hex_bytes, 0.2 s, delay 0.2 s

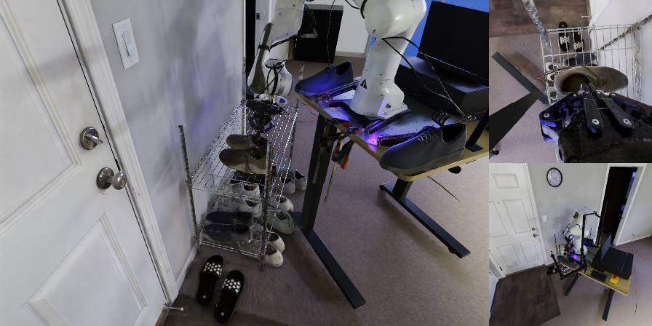R 63 719 1096, -19 96 -20, -92 -10 39, 5. Camera 570, 0 62 78, 100 0 0

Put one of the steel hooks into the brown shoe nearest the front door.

8067F5841800800800FF3
